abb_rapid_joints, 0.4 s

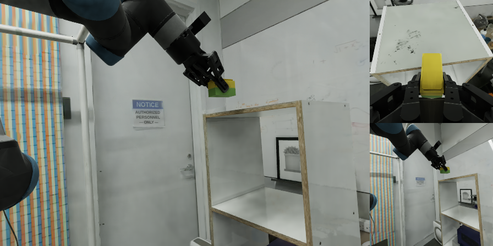R joints -212 -105 122 -149 -75 -16, 531 -93 359, 69 -12 -71, -17 -99 0, 30. Camera 142 -469 257, 59 81 3, 80 -59 -7
MoveAbsJ [-211.8,-105.1,121.8,-149.4,-74.7,-16.2], vmax, fine, tool0;
g_MoveTo 29.8;

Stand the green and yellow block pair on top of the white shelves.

MoveAbsJ [-204.6,-87.9,109.0,-155.1,-79.6,-10.8], vmax, fine, tool0;
g_MoveTo 0.3;
